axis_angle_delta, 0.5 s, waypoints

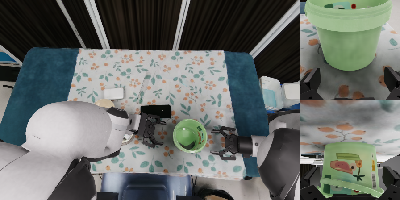R 355 -292 61, 12 90 -41, -99 13 0, 85. L 384 -67 56, -12 -90 -42, -99 14 0, 85. Camera 251 -2 828, 36 1 -93, 4 -100 1

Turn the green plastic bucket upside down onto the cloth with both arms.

right position: 0.0 -0.1 -0.1; rotation: 0.30 -0.95 0.03 0.2; gripper: 8.5
left position: 0.0 0.0 0.5; rotation: -0.52 -0.50 0.69 0.2
